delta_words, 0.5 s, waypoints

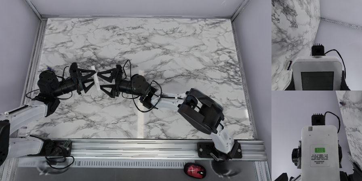R -154 716 270, -97 -1 22, -8 95 -29, 92. L -191 722 293, 87 21 45, 8 -95 29, 55. Camera 863, 0 95 30, 100 0 0

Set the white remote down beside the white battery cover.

R left 8 up 2 near 4 tipnear 1 close 8 L left 1 away 1 tipaway 0 close 11
